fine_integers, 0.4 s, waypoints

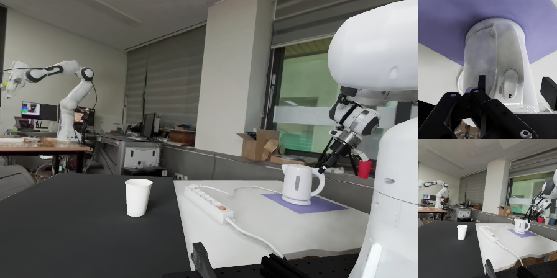R 634 -457 169, 32 43 -85, -78 62 2, 68. Camera -168 338 311, 96 -27 -4, -27 -96 10
63418,-45740,16947,-11374,23646,3522,6834

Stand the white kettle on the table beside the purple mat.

64626,-45009,14453,-11276,23679,3197,6837
